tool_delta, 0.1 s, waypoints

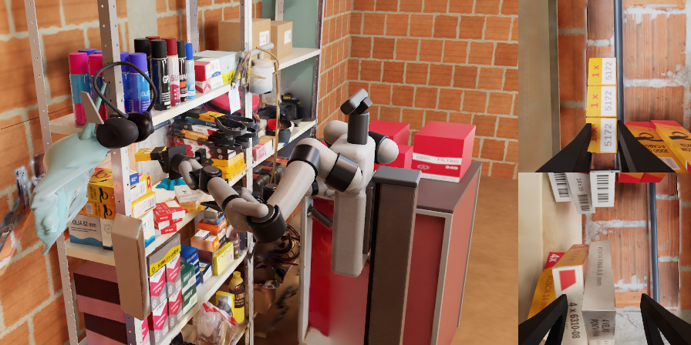R -197 762 1854, -100 0 -9, 0 -100 0, 59. L -309 567 1704, -69 1 72, 1 100 -1, 20. Base. Camera 825, 0 34 94, 100 0 0

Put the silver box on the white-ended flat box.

R497500474501500499501 L500501501500501500488 B500500500
